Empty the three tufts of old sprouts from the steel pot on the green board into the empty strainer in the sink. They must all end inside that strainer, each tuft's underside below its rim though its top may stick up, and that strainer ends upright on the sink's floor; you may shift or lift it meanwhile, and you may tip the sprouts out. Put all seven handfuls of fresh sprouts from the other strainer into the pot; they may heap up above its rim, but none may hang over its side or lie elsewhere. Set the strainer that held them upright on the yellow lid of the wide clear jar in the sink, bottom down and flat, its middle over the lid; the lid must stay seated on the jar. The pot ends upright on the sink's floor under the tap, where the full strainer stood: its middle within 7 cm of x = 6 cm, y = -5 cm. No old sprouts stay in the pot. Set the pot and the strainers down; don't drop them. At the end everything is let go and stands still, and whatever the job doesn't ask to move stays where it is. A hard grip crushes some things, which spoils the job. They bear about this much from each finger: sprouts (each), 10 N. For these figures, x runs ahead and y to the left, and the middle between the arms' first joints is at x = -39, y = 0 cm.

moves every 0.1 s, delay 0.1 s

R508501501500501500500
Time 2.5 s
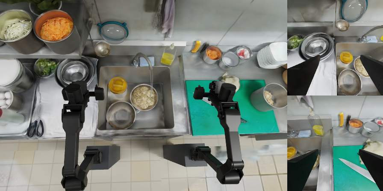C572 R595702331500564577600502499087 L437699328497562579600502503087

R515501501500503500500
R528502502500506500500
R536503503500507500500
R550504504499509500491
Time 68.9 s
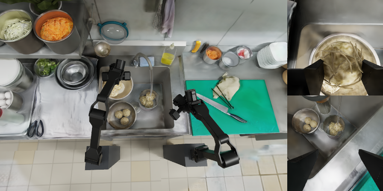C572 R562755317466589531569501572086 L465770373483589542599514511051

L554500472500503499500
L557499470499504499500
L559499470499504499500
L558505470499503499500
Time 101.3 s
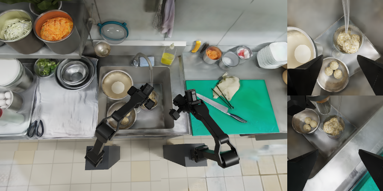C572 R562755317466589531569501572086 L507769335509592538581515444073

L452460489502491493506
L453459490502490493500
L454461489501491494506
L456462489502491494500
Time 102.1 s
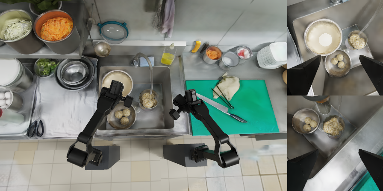C572 R562755317466589531569501572086 L474740328515588546594502466083

L494495497
L498498499
hold
hold
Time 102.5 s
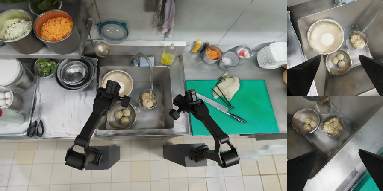C572 R562755317466589531569501572086 L471738328515588546595501468083

hold
hold
hold
hold
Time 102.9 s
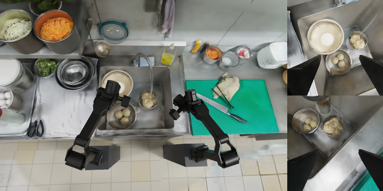C572 R562755317466589531569501572086 L471737328515588546595501468083

hold
hold
hold
hold
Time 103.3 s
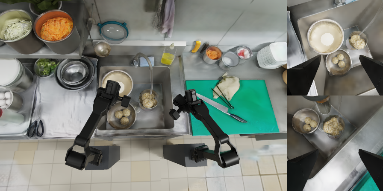C572 R562755317466589531569501572086 L471737328515588546595501468083

hold
hold
hold
hold
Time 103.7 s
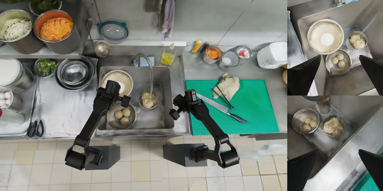C572 R562755317466589531569501572086 L471737328515588546595501468083

done
